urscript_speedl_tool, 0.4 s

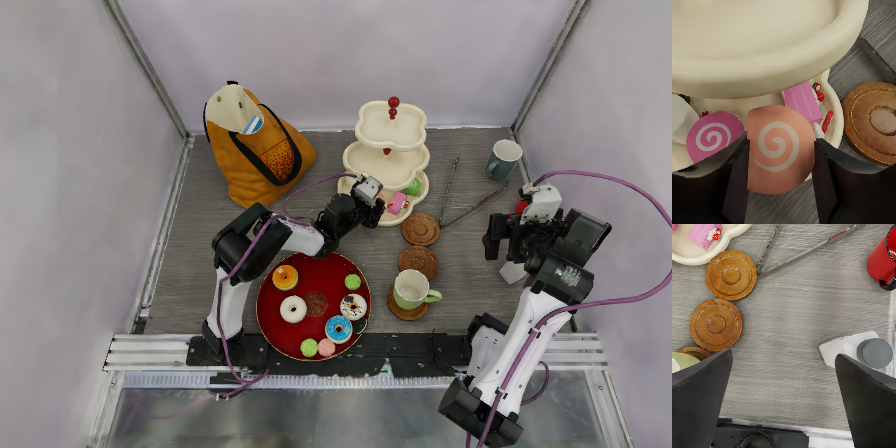R 337 709 371, -6 58 82, 100 -1 8, 84. L 82 880 577, 67 21 71, 72 0 -69, 43. Camera 963, -4 86 50, 100 4 0

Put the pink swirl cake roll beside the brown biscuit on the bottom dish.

speedl(in_tool([0.000, 0.000, 0.000, 0.00, 0.00, 0.00]), a=5) # right
rq_move(7) # right
speedl(in_tool([-0.054, 0.005, 0.051, 0.00, 0.00, 0.00]), a=5) # left
rq_move(149) # left
